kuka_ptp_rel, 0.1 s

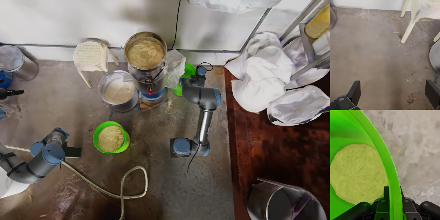R joints -97 -136 -96 -26 91 14, 678 -733 193, 21 0 -98, -35 -93 -7, 11. L joints -44 -54 -111 -84 71 40, 374 595 696, 47 2 -88, 3 -100 0, 88. Camera -100 -391 1772, 28 -1 -96, -3 -100 1

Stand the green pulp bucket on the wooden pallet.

R: PTP_REL {A1 -0.15, A2 0.02, A3 0.06, A4 -0.07, A5 0.02, A6 -0.14}
R: GRIP(0.0)
